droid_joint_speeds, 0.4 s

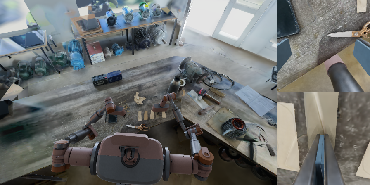R joints 145 -81 -127 -60 42 101 19, 516 -198 14, -1 13 -99, 16 -98 -13, 0. L joints -119 -93 138 -117 -31 126 -62, 391 143 171, 4 -18 -98, -12 -98 18, 78. Camera -128 -39 1388, 53 3 -84, 7 -100 1

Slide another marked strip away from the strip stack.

[-0.01, 0.04, 0.01, -0.03, 0.02, 0.01, -0.02, 1.00, 0.00, 0.00, 0.00, 0.00, 0.00, 0.00, 0.00, 0.00]
